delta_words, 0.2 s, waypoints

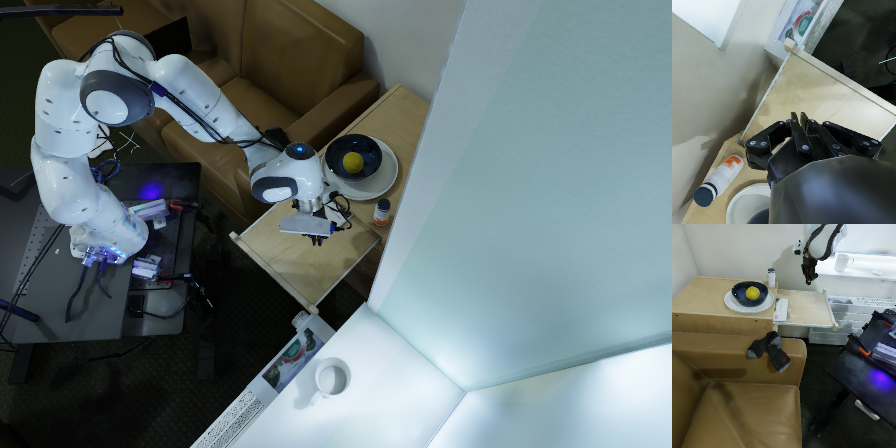R -52 1161 541, 9 97 -25, -97 14 21, 9. Camera 1434, 0 89 46, 100 0 0

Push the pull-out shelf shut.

R left 24 down 3 near 29 tipaway 6 cw 8 tipright 1 close 1
